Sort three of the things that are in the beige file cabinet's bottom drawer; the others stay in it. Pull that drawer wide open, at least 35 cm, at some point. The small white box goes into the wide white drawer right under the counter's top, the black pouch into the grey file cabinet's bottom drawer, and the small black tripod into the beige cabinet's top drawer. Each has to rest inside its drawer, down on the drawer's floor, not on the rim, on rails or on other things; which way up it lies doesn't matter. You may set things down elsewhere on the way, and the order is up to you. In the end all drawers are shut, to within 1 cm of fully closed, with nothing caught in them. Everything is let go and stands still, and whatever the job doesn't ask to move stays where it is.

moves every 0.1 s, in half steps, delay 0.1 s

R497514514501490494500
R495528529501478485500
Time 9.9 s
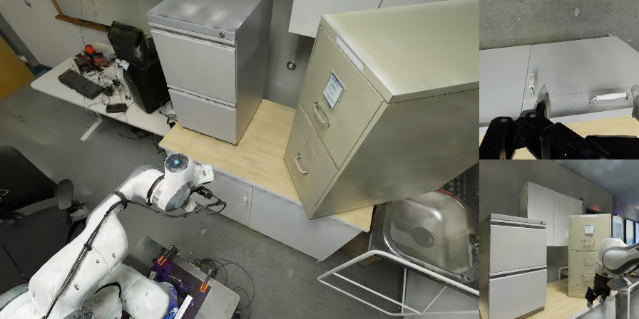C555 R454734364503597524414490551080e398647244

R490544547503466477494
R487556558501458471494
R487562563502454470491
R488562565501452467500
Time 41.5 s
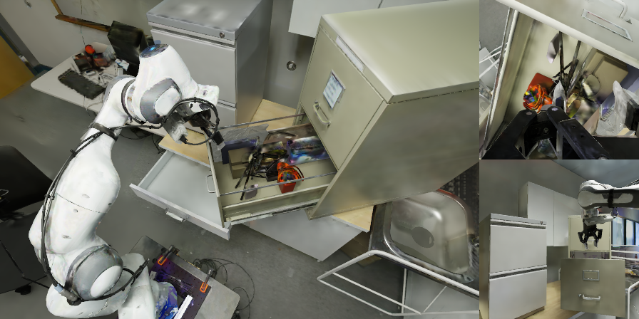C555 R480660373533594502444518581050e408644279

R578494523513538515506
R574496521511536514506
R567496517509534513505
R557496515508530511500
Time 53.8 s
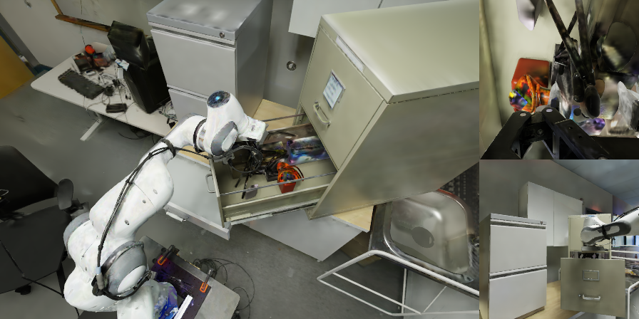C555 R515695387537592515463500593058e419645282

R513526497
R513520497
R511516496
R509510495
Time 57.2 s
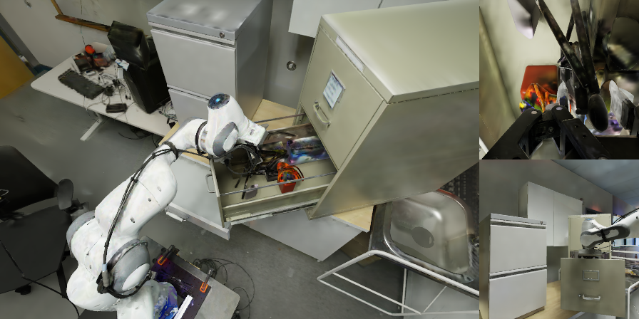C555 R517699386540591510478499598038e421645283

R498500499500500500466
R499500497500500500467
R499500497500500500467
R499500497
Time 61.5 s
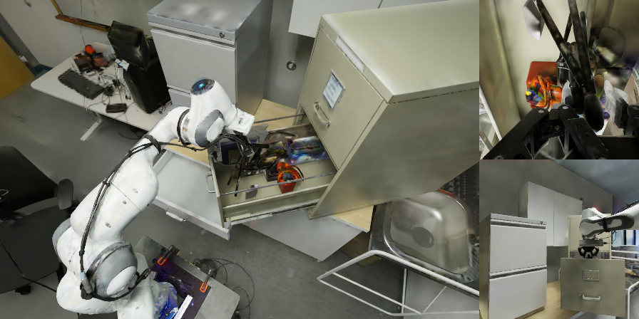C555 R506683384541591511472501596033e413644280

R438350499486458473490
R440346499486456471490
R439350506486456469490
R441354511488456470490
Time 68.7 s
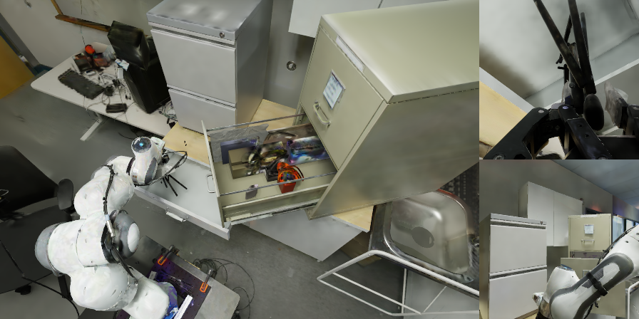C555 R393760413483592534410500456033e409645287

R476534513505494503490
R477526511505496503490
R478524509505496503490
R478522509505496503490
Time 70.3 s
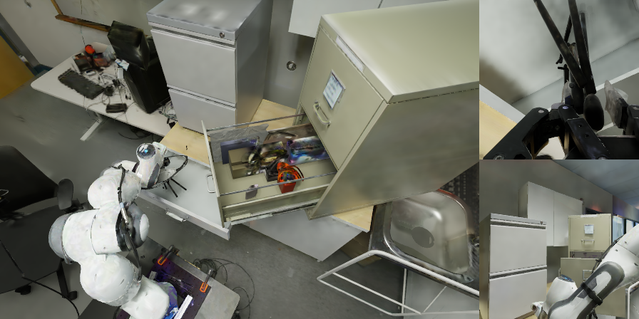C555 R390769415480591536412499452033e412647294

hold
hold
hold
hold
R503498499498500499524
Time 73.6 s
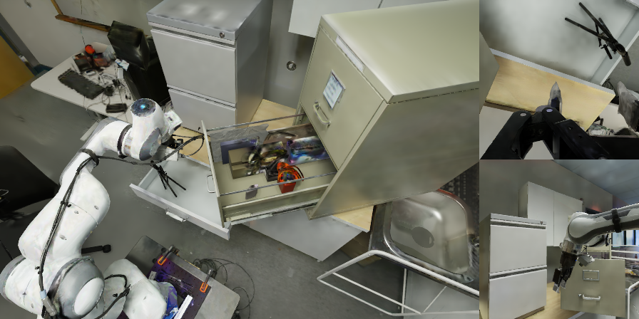C555 R425703398494595530400493505057e397644264

R581374471493540505500
R584376470493540505500
R586378471493540505500
R587380474495540506500
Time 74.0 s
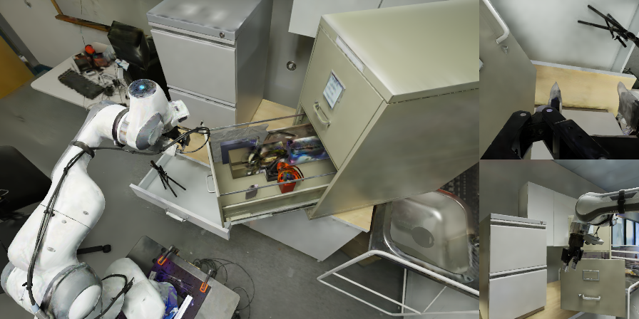C555 R437683390500596527404492528057e397644264

R600392478495542506500
R612402481494542508500
R614436491493536510500
R610464503494530513500
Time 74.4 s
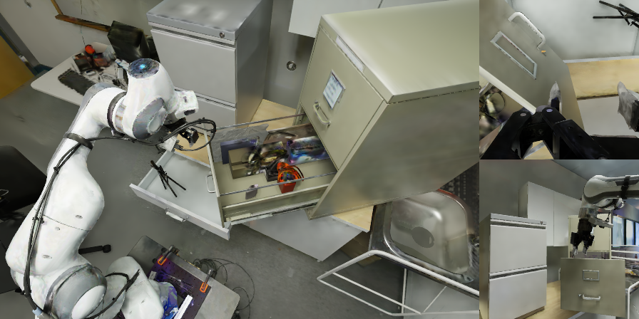C555 R451666381506597523413493550057e401644268

R607486510494526513500
R582498518496518509500
R581508517496518509500
R581516516496518509500
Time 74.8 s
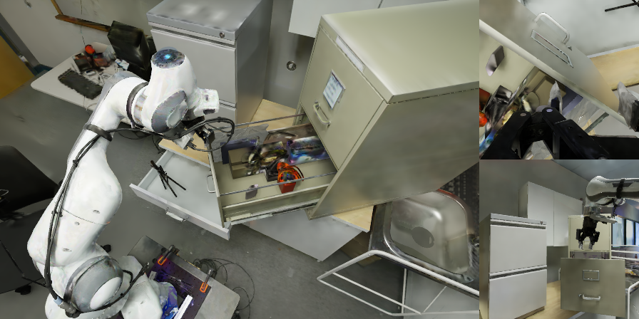C555 R465662378506598519423492563057e408643273

R589522508495520511500
R576522513496514509500
R574536512495516511500
R573548511493516510500
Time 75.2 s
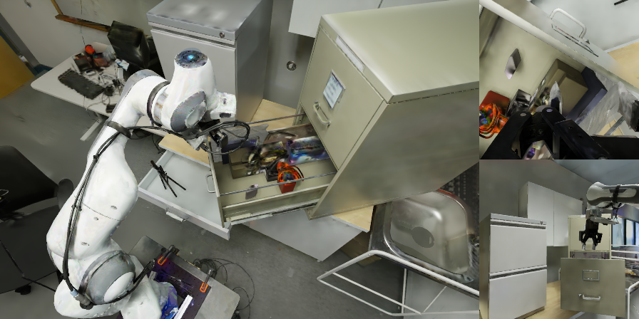C555 R476664376505599515430492571057e414644277

R576560508492520512500
R564552511493514510500
R562560510493514510500
R560566509493516510500
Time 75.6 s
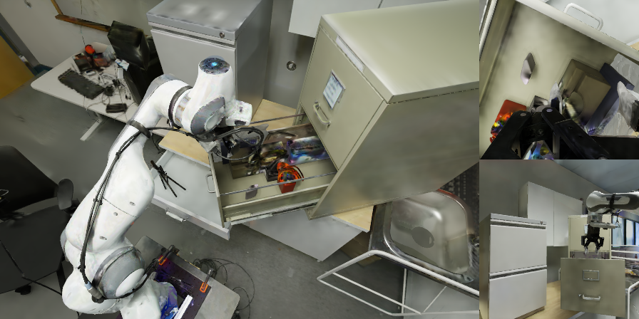C555 R486671373503599510439494579057e419644280

R564574505490518511500
R554566509493514510500
R555572507493514510500
R553576506493516510500
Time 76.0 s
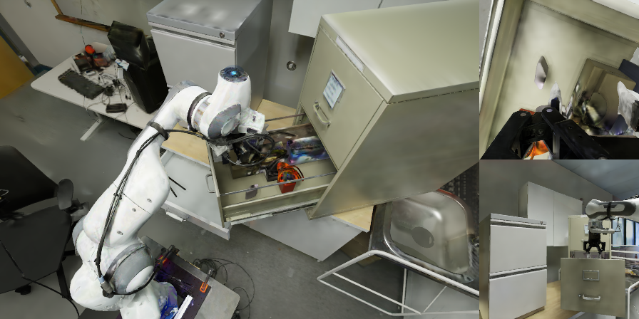C555 R494679371500600505448496585057e424646283

R559584502491518509500
R548574506494514508500
R549580504494514508495
R549582504494514508495
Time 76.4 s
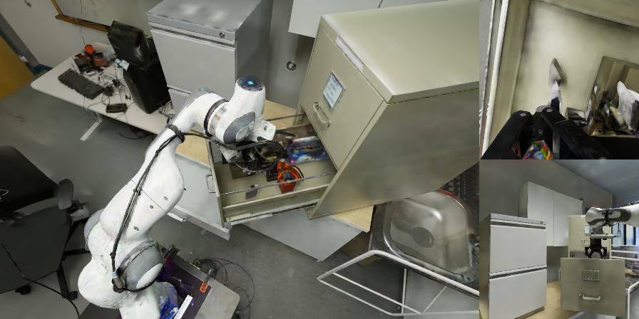C555 R501687369497600499456500590057e429647285

R550584502494516508500
R549580504495514506500
R543574508497512505500
R537564511500508504500
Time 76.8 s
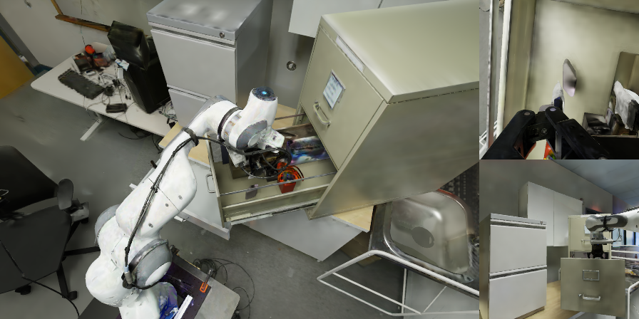C555 R507696366493600494465503594052e433649287

R531554513501506503500
R527548513501504503500
R523544516
R522542518504502502500
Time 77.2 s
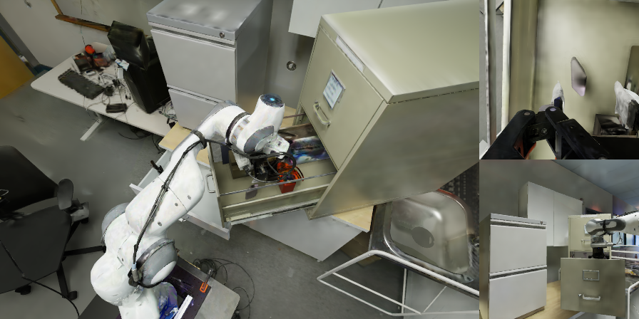C555 R510701364491599491470506595052e436650289

R522540518504502502500
R523540516
R521540517504502502500
R518536518
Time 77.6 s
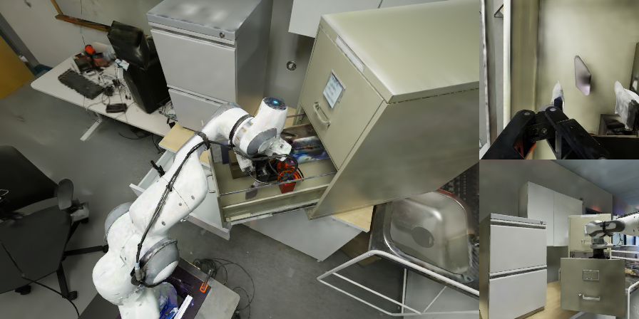C555 R512703364490599491472506596052e437650289

R514532520
R512528521
R512526521504498500500
R512526521504496500500
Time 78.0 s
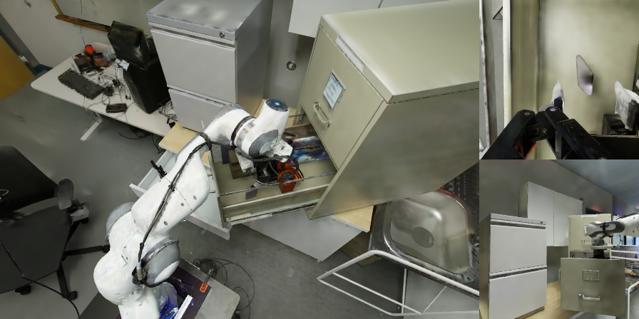C555 R512705363490599490473507596052e438651289

R512526521506496501500
R508524520504496500500
R504518515
R498508508
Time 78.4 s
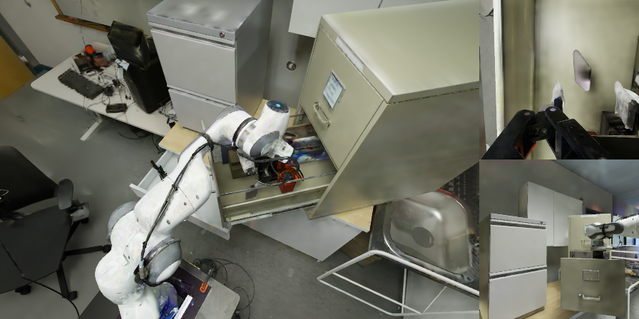C555 R514707365490599491473506596052e439651290

R496500503
R498494499
R499494497
R498494499
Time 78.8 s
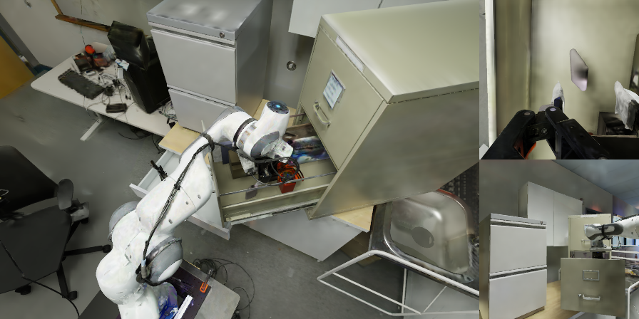C555 R514708366490599492472505596052e439651290

R496494498
R496494500
R496496500
R496496498
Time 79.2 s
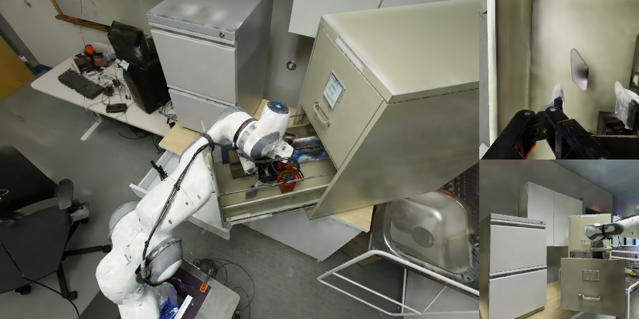C555 R514708366490599492472505596052e439651290

hold
hold
hold
hold
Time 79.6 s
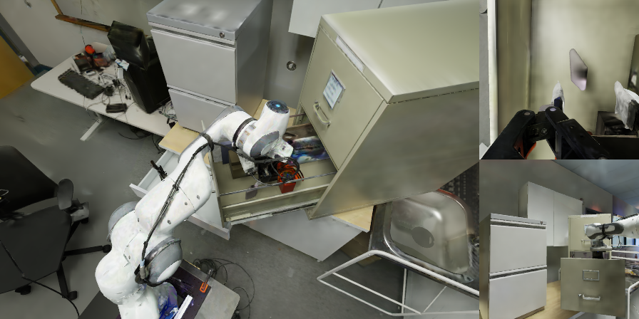C555 R514707366490599492472505596052e439651290

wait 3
R495532497
R491560496500502500500
R493556496
R492566494
R491564491
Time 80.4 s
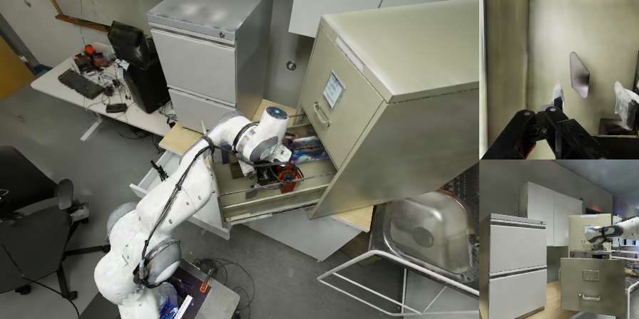C555 R513714366489599492472505596052e438651289

R493554492
R493550492
R493544492
R494538495
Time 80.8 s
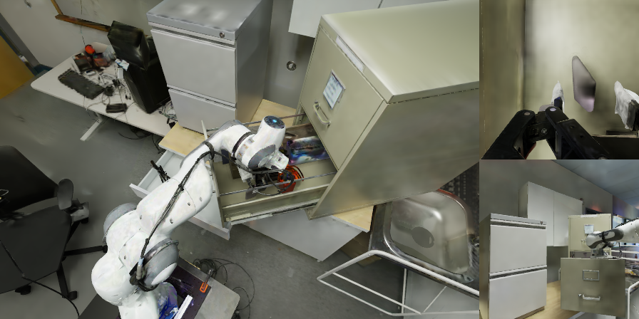C555 R512723365489599492472505596052e437650288

R497526496
R499520497
R501518498
R500518500
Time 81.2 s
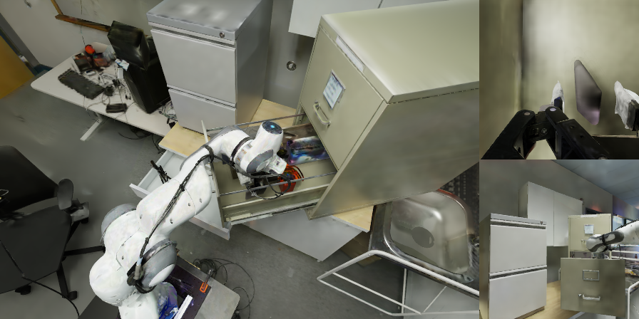C555 R511728364489599491472505596052e436649287

R500518500
R500518500
R502516501
R502512501
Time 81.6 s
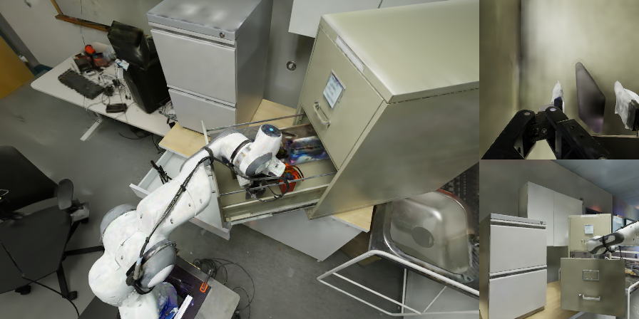C555 R510731364489599491472505596052e435649287

R504506502
hold
R504498502503502499460
R503496504503502499460
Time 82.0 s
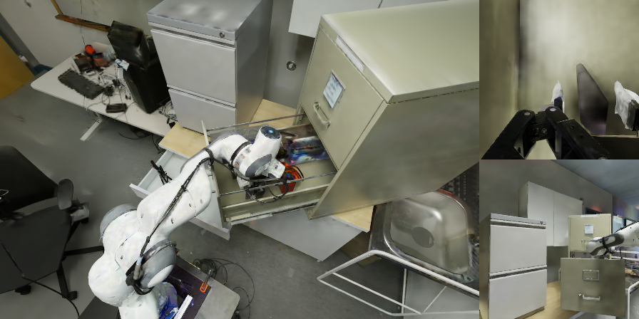C555 R510733364489599491472505596051e435649287

R504496504501502498460
R503496504501500498460
R503498504501500498467
R501500503501500498473
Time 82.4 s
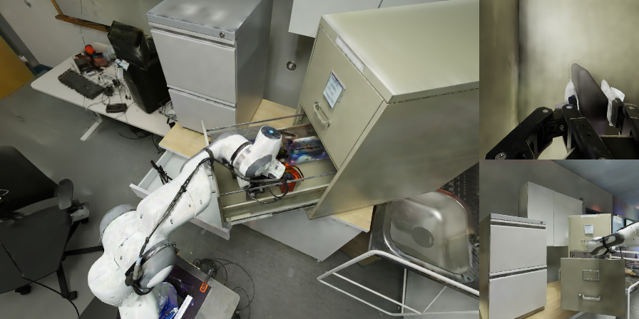C555 R511732364489599492473504596027e435649287

R502500501501500498473
R500498500500500500473
hold
hold
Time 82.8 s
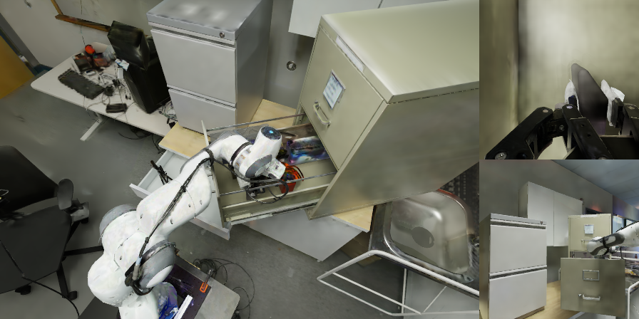C555 R511732364490599493473504596027e435649287

hold
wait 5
R500476500
R500452500
R497430501
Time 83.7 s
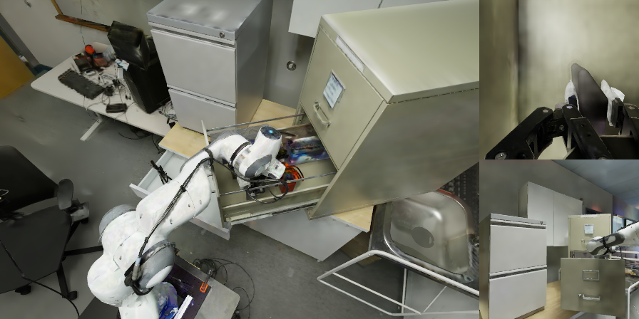C555 R511732364490599493473504596027e435649287

R497416501
R488400505501498498490
R482390509502496496490
R470372512504494493490
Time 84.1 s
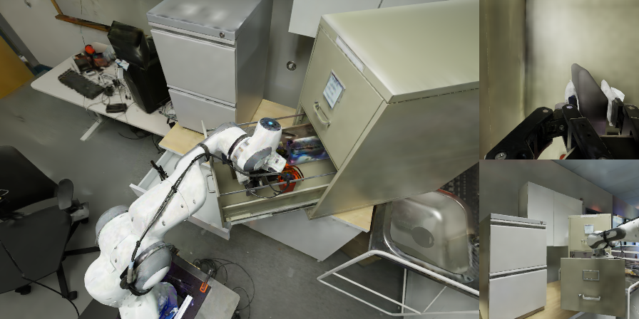C555 R510720364491599494473504596027e433648286

R461358512504492491490
R469394509504494493490
R482436505
R495476502
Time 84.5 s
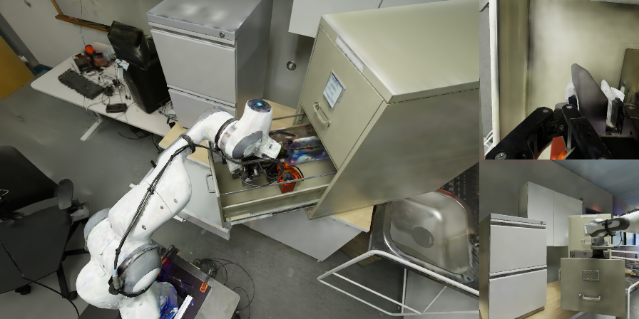C555 R505701365497600497470502595027e428646284

R504500502
R505508503
R507508504
R506506505
